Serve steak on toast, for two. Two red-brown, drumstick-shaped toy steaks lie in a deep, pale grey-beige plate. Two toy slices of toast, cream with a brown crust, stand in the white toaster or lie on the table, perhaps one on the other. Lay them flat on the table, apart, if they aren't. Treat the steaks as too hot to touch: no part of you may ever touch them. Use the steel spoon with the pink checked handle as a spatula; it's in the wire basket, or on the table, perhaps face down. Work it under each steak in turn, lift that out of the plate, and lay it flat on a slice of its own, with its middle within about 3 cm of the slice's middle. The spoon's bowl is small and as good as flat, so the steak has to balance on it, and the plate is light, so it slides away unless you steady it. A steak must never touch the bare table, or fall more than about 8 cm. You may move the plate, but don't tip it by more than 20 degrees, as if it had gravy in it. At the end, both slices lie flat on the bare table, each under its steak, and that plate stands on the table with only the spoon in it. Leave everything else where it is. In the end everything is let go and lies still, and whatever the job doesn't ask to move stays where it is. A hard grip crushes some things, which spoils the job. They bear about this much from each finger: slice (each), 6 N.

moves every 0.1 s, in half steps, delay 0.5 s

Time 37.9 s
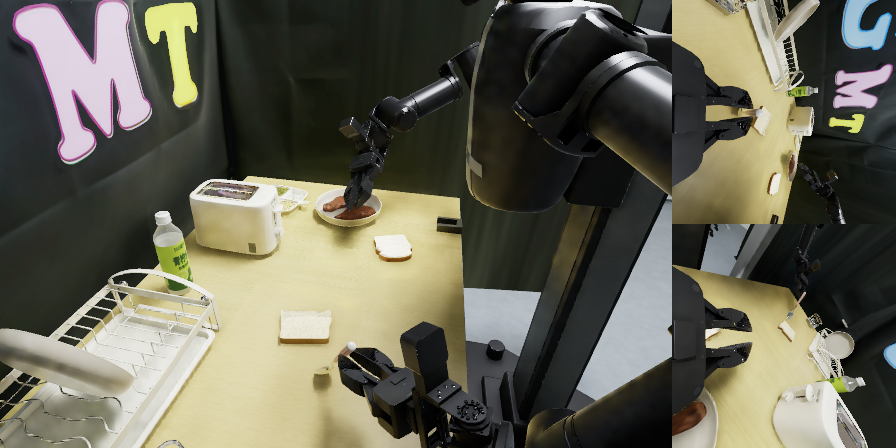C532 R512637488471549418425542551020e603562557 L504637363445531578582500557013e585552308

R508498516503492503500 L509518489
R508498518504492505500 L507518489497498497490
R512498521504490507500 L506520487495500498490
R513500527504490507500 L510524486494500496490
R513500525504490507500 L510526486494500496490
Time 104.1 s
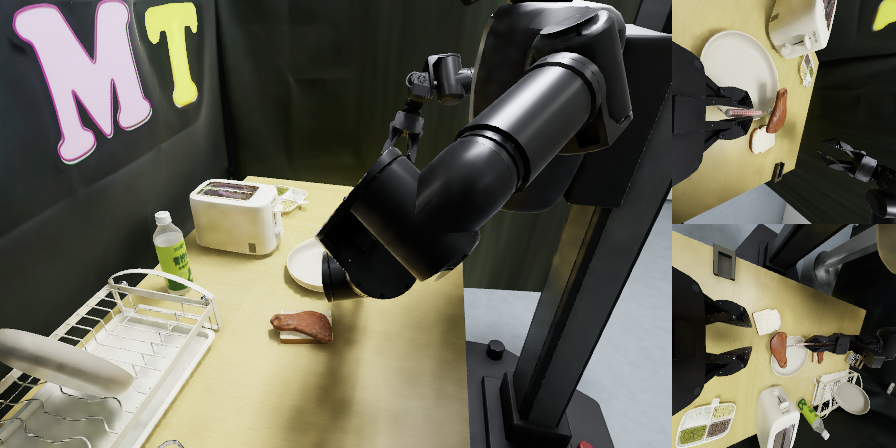C532 R540621510471579446404477517037e644559544 L516645453504547588599489502013e521555334

R497490528 L526504502498502501490
R496490533 L530504502
R496490533 L531500504
R496490533 L531502504499502498490
R498490530 L530502502
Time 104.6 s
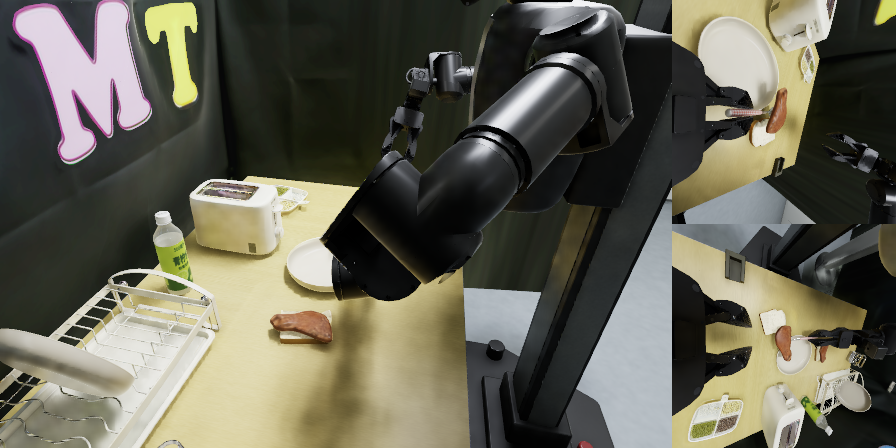C532 R541620517471579446404477517037e645559544 L522645453504548588599488501013e522556333

R498490524 L529502505497502499490
R496492518 L532502506496502499490
R495492516 L530502507
R496492514 L525500506497504499490
R496494514 L523502505
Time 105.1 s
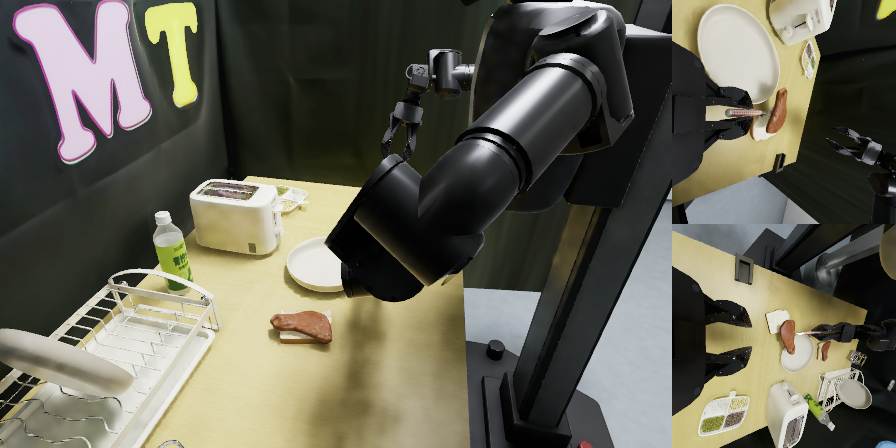C532 R542619524471579446404477518037e644559544 L527646454505549587599488501013e522556333

R496494512 L521500506497502499490
R496494508 L516500503
R495494504 L516500503
R497496503 L514502504496500501490
R496496501 L516502505
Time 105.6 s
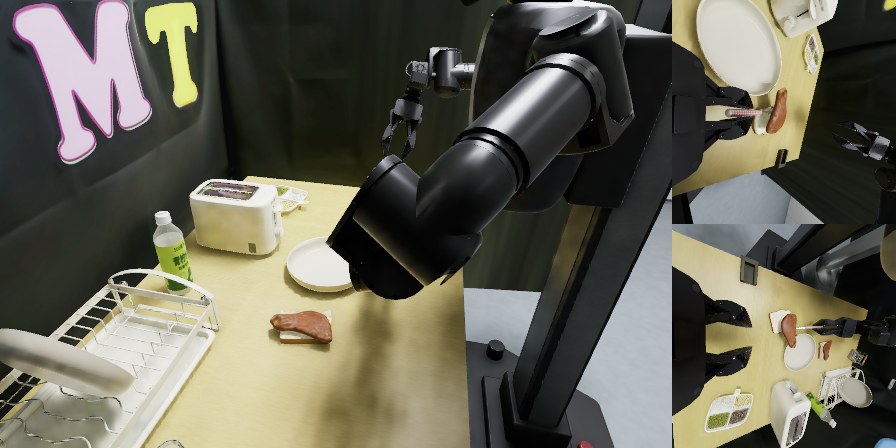C532 R542618527471579446404477518037e644559544 L533646455506551586599488500013e522557334

R496496501 L517498507497502499490
R496496501 L515502506
R496498501 L515502506497502499490
L516502503496502499490
L514500504
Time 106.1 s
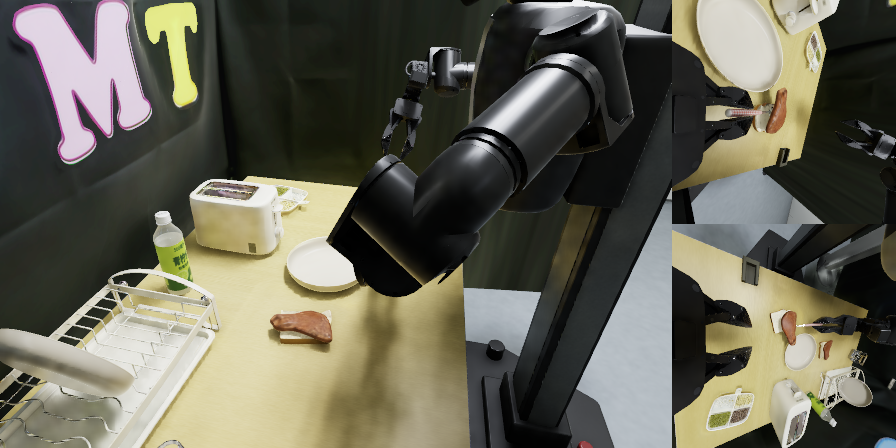C532 R542618527471579447404477518037e644559545 L535646456506553585599488501013e522557334

L512498504498502501490
L512502504496502499490
L515502506496500499490
L515500506496500499490
L512500504
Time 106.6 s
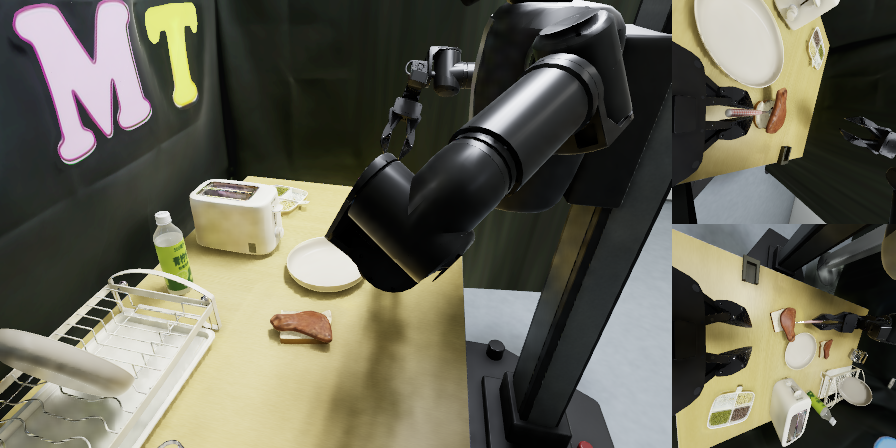C532 R541617528470579447404476518037e644559545 L537647456506555583599488501013e521557336

L508498506
L508500504498502501490
L508500504
L504498505
L503498503
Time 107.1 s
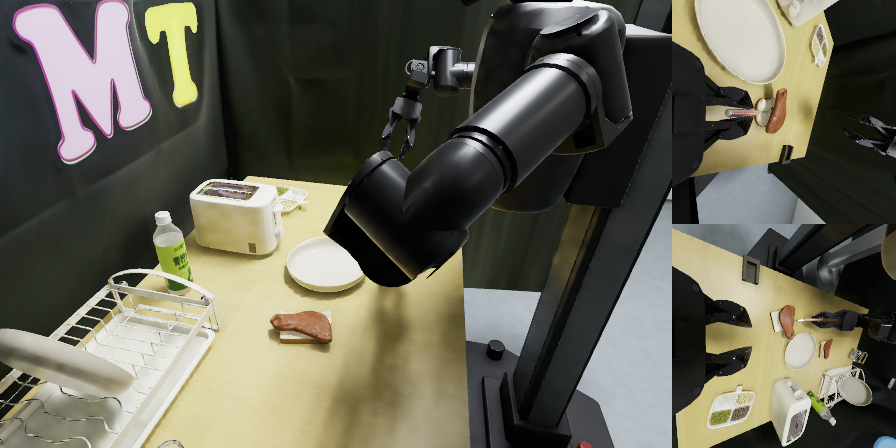C532 R541617528470579447405476518037e644559545 L539647457506558581599488501013e520557337

hold
hold
hold
hold
hold
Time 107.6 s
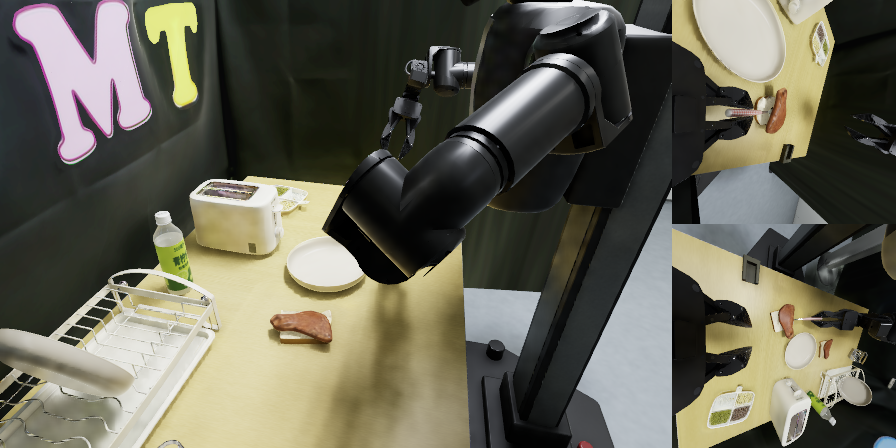C532 R541617528470579447405476518037e644559545 L540647457507559580599488501013e519557338

hold
L501498502496500501490
L499496503494500500490
L499488509489500499490
L497486510484500501490
L499476517480502503490
L498476520477502501490
L498472526477502501490
L496474525477502501490
L498474524478502503490
L495476523478502503490
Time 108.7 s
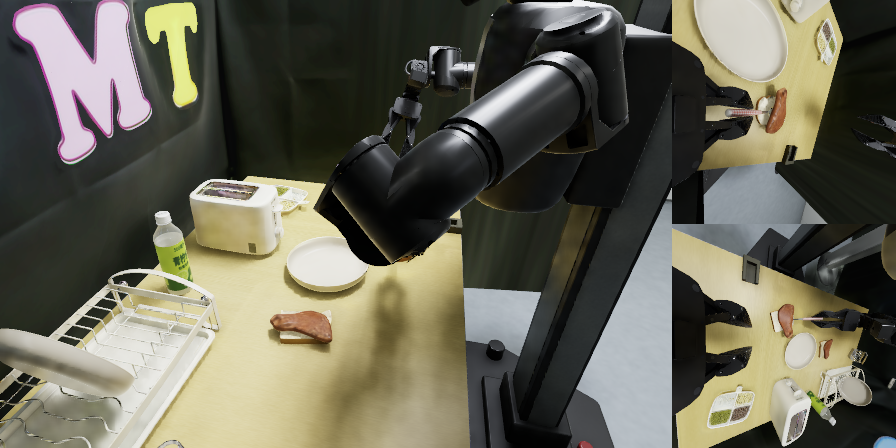C532 R541617528470579447405476518037e644559545 L540646458506570571599488503013e514554344

L497476522480502503490
L493476522480502503490
L496478518480502503490
L493480517482502502490
L495484510484502501490
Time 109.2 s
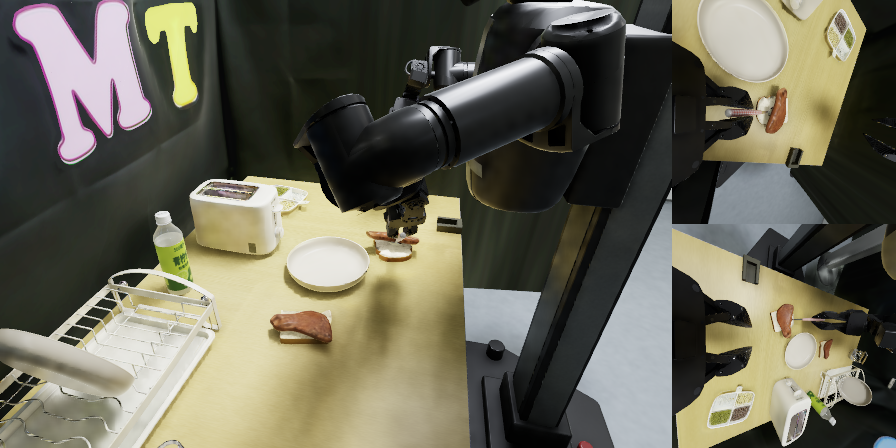C532 R541617528470579447405476518037e644559545 L541640463507583555599488505013e506548359

L493488504487500505490
L496494493492500503490
L498498482494502500490
L499500471
L499500466
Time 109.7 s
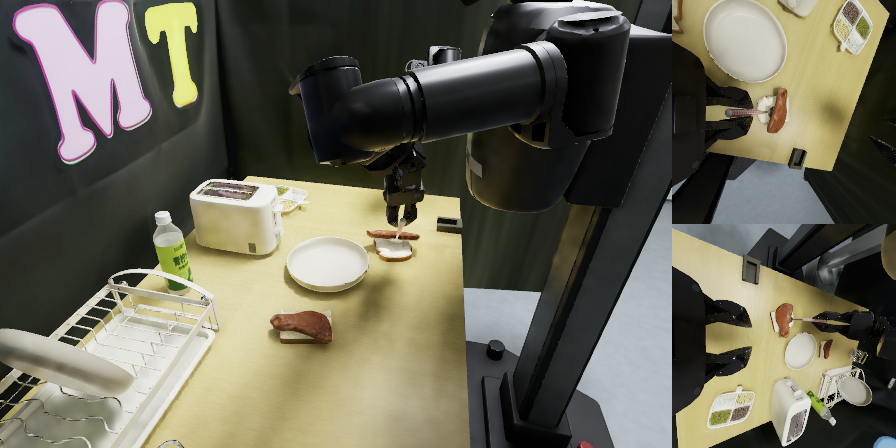C532 R541617528470579447405476518037e644559545 L540636466507592539599489507013e502542374

L499502473
L497500473
L498500469
L499502471
L500500470496500501490
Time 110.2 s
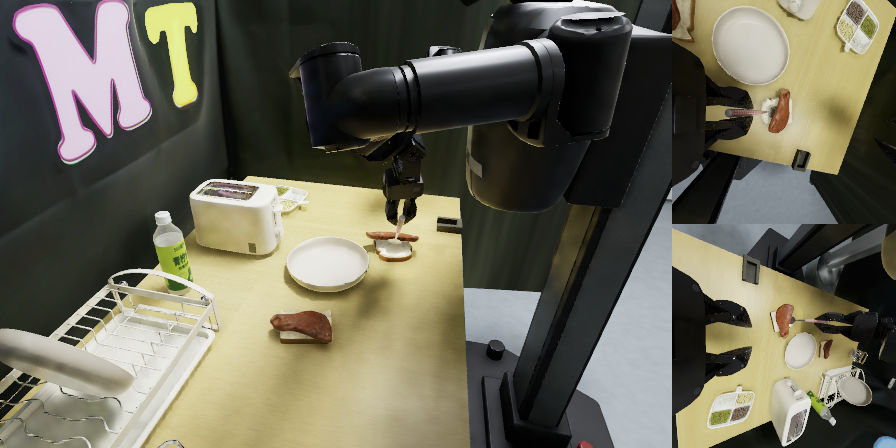C532 R541617528470579447405476518037e644559545 L540634463507593536599490507013e501539376

L500498468
L499498473
L498492475
L499482477
L498478475497500499490
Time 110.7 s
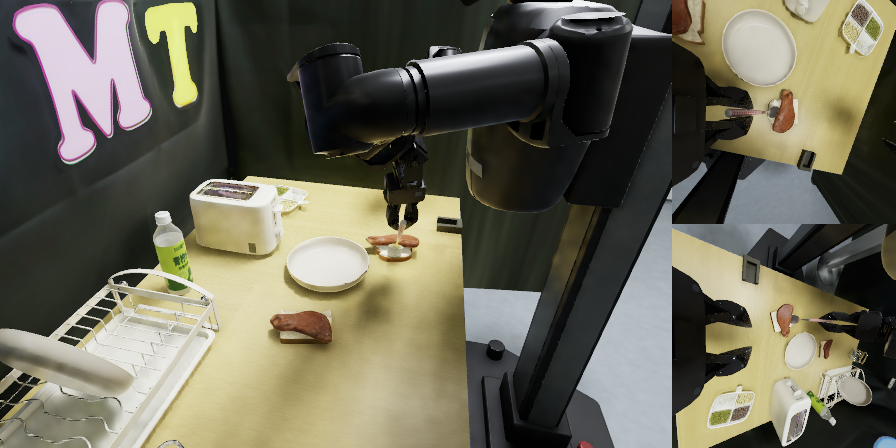C532 R541617528470579447405476518037e644559545 L540634457506593535599491507013e501538370

L497484484
L491484486
L488482483501500502490
L483478482503500501490
L487478481504500499490
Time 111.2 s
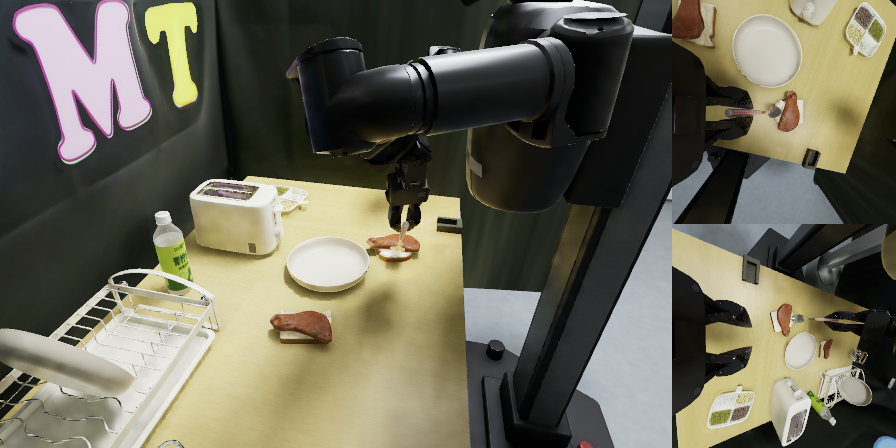C532 R541617528470579447405476518037e644559545 L540631452507594534599490507013e502536366

L489484487
L483494487503500501490
L476498485506502500490
L470498481506502500490
L472498480506500500490
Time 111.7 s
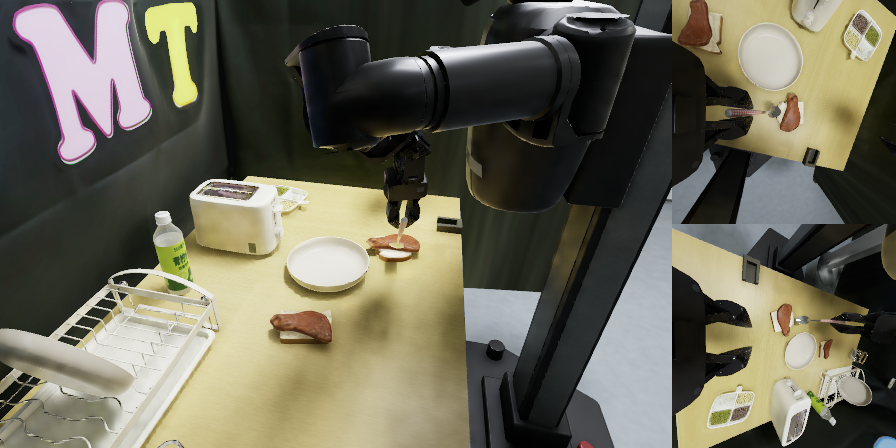C532 R541617528470579447405476518037e644559545 L538626450507593536599490506013e503533360

L473498482509500501490
L477498482506500500490
L480504484504500499490
L475508488506502500490
L472510486508500499490
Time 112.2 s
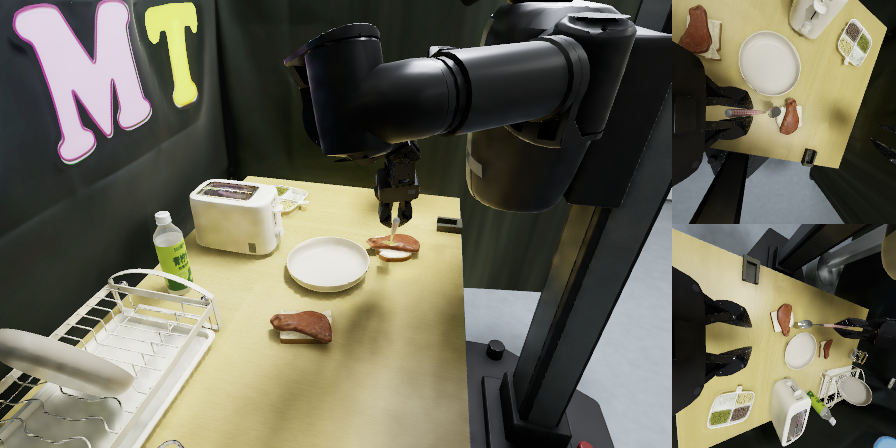C532 R541617528470579447405476518037e644559545 L532625447508591541599490504013e506532351

L473512484506498498490
L473512484506498498490
L472512486508500499490
L473512484506500500490
L480510486504498499490
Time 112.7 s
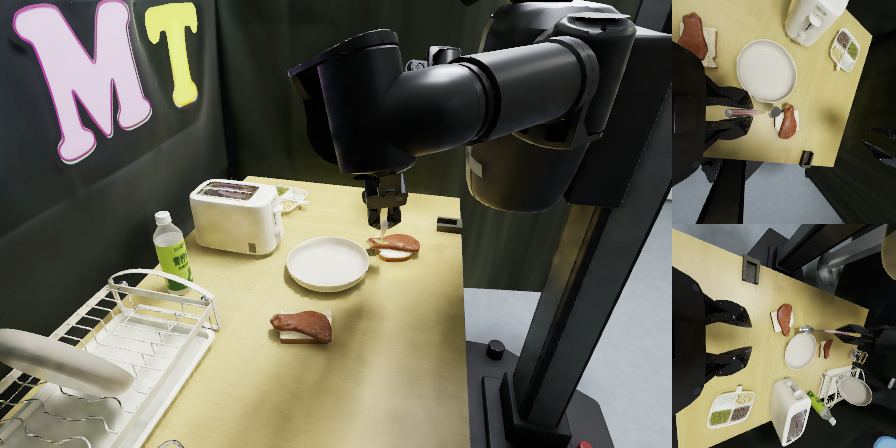C532 R541617528470579447405476518037e644559545 L526625445508587549599490501013e510533342

L480512490504498499490
L476516491506498498490
L473518490506498498490
L475518489506498498490
L476518491506498498490
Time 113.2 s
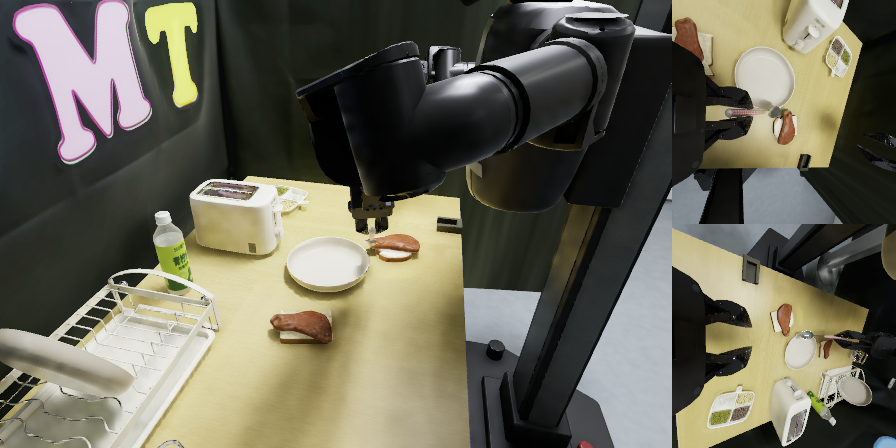C532 R541617528470579447405476518037e644559545 L520627443509583554599490500013e514534335

L473520490506498498490
L473520490506500500490
L480516490504498499490
L482518491504498499490
L477518495506498498490
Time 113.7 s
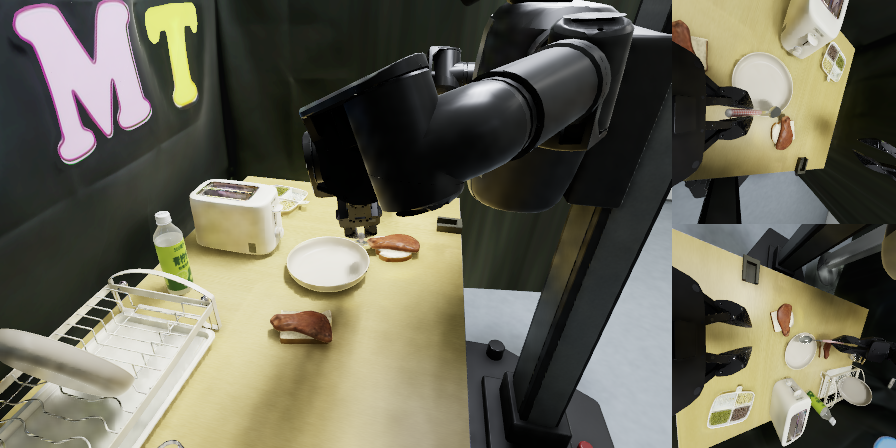C532 R541617528470579447405476518037e644559545 L513630443510579560599489498013e517536332

L475522494506498498490
L475522494506498498490
L477524493506498498490
L475524496506498498490
L478522497506498498490
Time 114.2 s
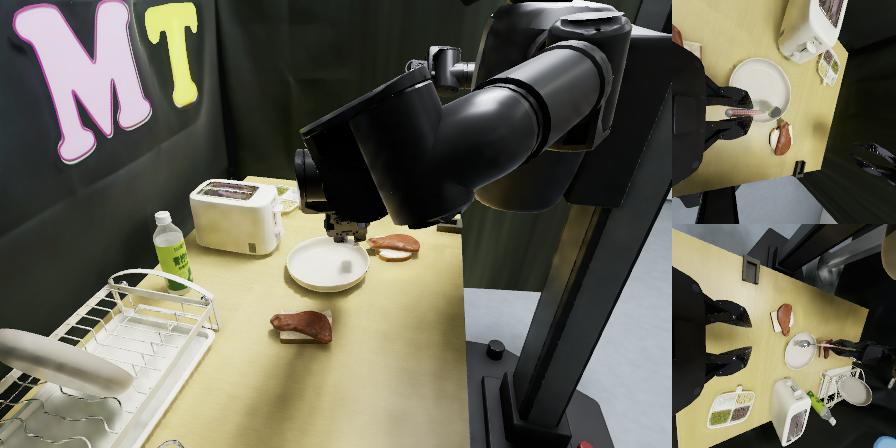C532 R541617528470579447405476518037e644559545 L507633443510575566599489497013e518539331

L482518498
L484522497506500498490
L484524501508500499490
L482530496506498498490
L484528497508498497490
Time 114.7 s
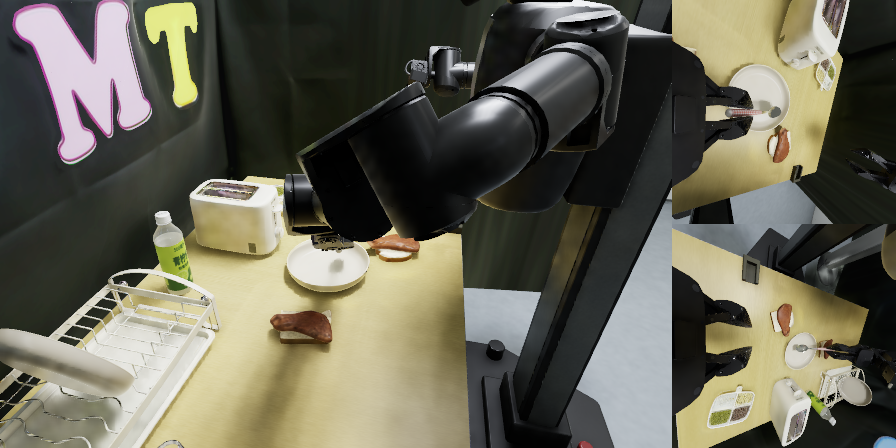C532 R541617528470579447405476518037e644559545 L501637443510570570599489497013e519542331

L482528498508498499490
L487526498
L494524500504500499490
L496522501508500497490
L496528499506498498490
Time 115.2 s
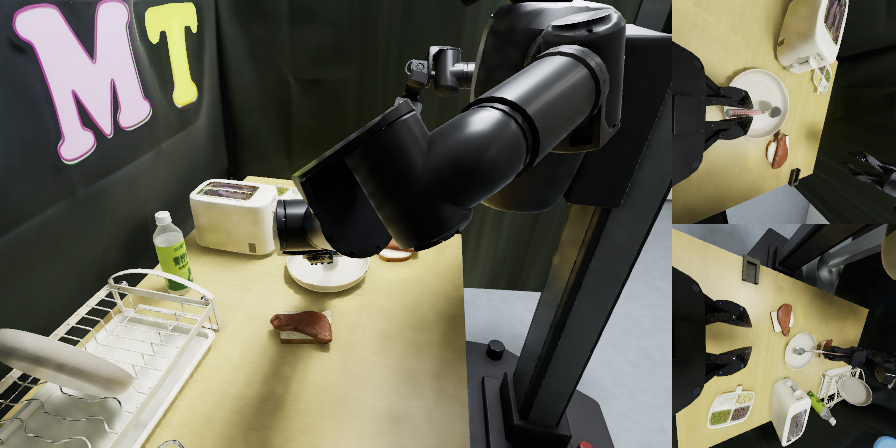C532 R541617528470579447405476518037e644559545 L497642444510565576599489496013e518546333

L496526499504498499490
L498520501506500498490
L498518501
L497518499502498499490
L498514501504498501490
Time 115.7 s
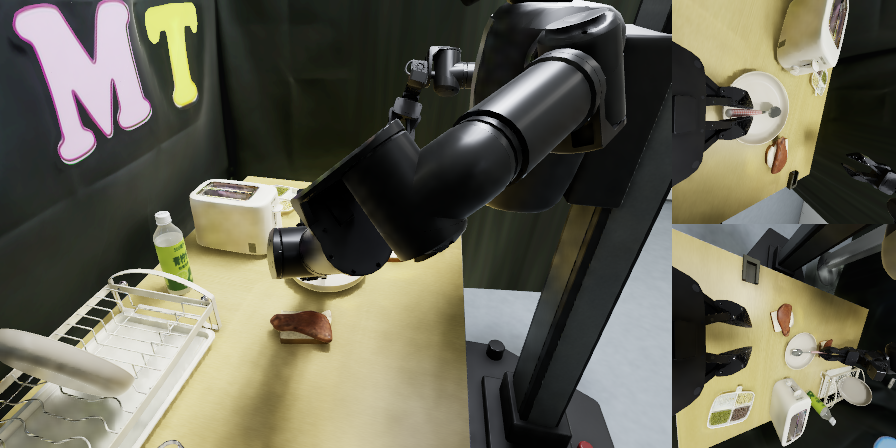C532 R541617528470579447405476518037e644559545 L494647444511560579599488496013e518551335

L500514500
L500514500502500499490
L499512503
L497514499502500499490
L500512500
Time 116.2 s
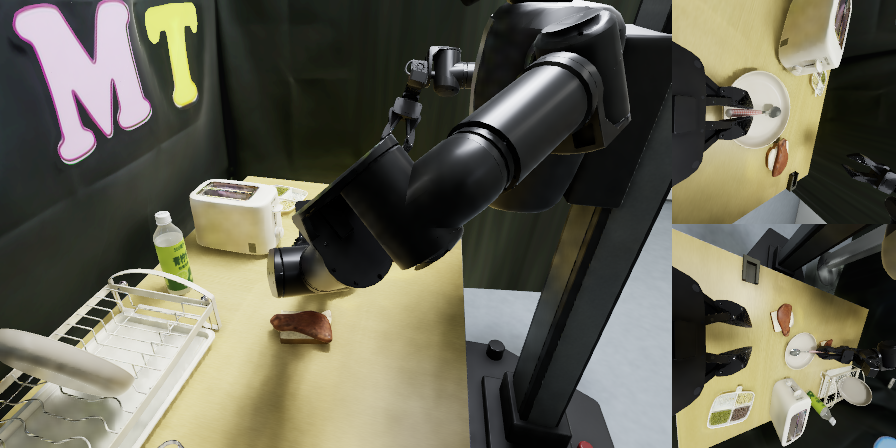C532 R541617528470579447405476518037e644559545 L494651445511556582599488495013e518555337

L500512500502498499490
L501512502
L498514501504498499490
L498508501
L499510498
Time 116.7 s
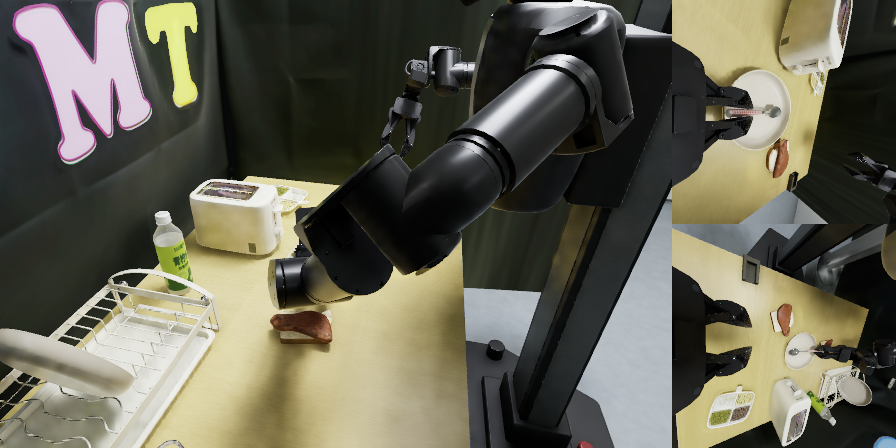C532 R541617528470579447405476518037e644559545 L494653445511554583599488494013e519557339

L498508501
L498510501502500499490
L501508502
L499508498
L497504499
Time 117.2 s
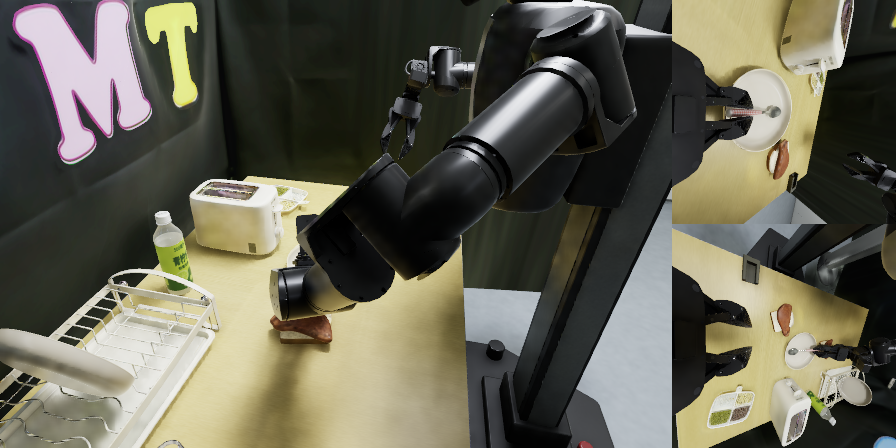C532 R541617528470579447405476518037e644559545 L494655445511552585599488494013e519560340

L497504499
L499504498
L499504498
hold
hold
